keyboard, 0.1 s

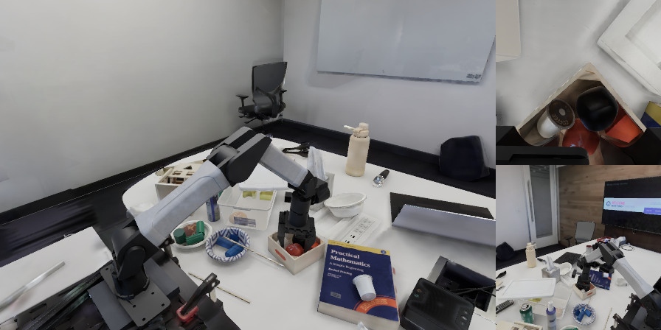R 122 625 642, -6 99 13, 98 8 -15, 64. Camera 663, -2 44 90, 100 4 0

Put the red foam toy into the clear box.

> x1
